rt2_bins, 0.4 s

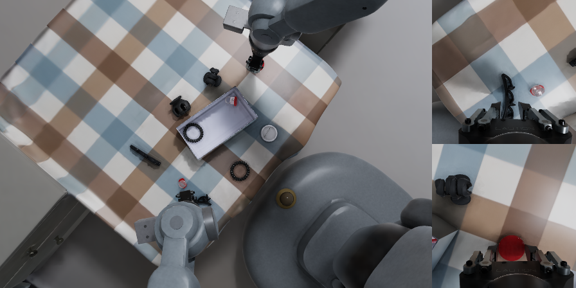R 473 -216 14, 0 0 -100, 33 -94 0, 42. L 358 173 44, 4 -3 -100, 80 -60 5, 29. Camera 373 57 952, 4 -4 -100, -76 -65 0

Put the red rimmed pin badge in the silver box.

0 128 128 128 128 128 128 255 128 128 127 129 128 129 183
